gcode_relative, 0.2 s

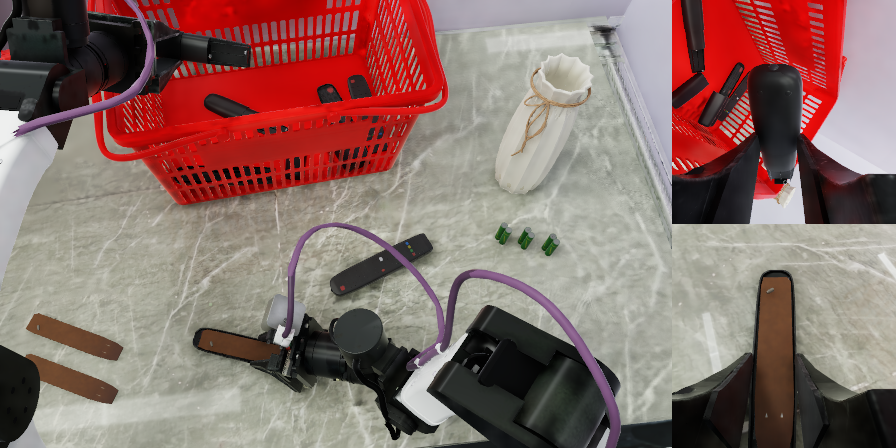R 241 105 18, 24 94 -26, 97 -25 0, 35. L 543 201 290, 79 -14 -60, 59 -12 80, 32. Camera 14 0 870, 44 0 -90, -1 -100 0

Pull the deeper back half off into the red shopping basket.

T1 G91 G1 X0.0 Y0.0 Z0.0 A0.0 B0.0 C0.0 S0.0
T2 G91 G1 X0.4 Y-0.7 Z-0.1 A0.0 B0.0 C-0.1 S0.0
